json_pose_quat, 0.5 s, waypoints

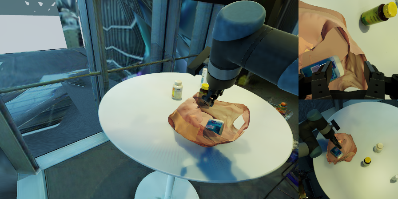R 515 28 157, 25 -52 -82, 0 -85 53, 46. Camera 307 477 393, 68 -53 -50, -61 -80 2
{"arm": {"position": [0.515, 0.028, 0.157], "rotation": [0.276, 0.953, 0.035, 0.119], "gripper": 0.046}}

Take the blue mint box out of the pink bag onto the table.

{"arm": {"position": [0.496, 0.031, 0.144], "rotation": [0.104, 0.895, -0.429, 0.066], "gripper": 0.081}}
